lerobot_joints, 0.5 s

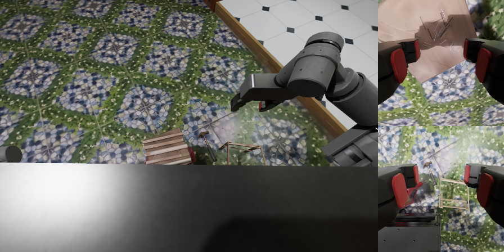R joints 146 -82 32 96 40 -109 -116, 560 -263 302, 28 0 -96, 0 -100 0, 106. L joints -75 -65 83 -72 -32 68 37, 245 646 -57, -8 -8 -99, -41 -91 10, 106. Torso joints 435. Base. Camera 137 -2 984, 43 0 -90, 1 -100 1
{"right_j1.pos": 146.5, "right_j2.pos": -81.9, "right_j3.pos": 32.4, "right_j4.pos": 96.3, "right_j5.pos": 39.8, "right_j6.pos": -109.4, "right_j7.pos": -116.3, "right_grip.pos": 100, "left_j1.pos": -75.3, "left_j2.pos": -65.5, "left_j3.pos": 83.5, "left_j4.pos": -72.1, "left_j5.pos": -32.0, "left_j6.pos": 67.6, "left_j7.pos": 37.5, "left_grip.pos": 100, "t1.pos": 435.4, "forward.pos": 0.0, "left.pos": 0.0, "turn_left.pos": 0.0}

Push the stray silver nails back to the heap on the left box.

{"right_j1.pos": 146.5, "right_j2.pos": -81.9, "right_j3.pos": 32.4, "right_j4.pos": 96.3, "right_j5.pos": 39.8, "right_j6.pos": -109.4, "right_j7.pos": -116.3, "right_grip.pos": 100, "left_j1.pos": -70.6, "left_j2.pos": -58.5, "left_j3.pos": 87.8, "left_j4.pos": -69.1, "left_j5.pos": -37.2, "left_j6.pos": 61.8, "left_j7.pos": 63.6, "left_grip.pos": 99, "t1.pos": 435.4, "forward.pos": 0.0, "left.pos": 0.0, "turn_left.pos": 0.0}
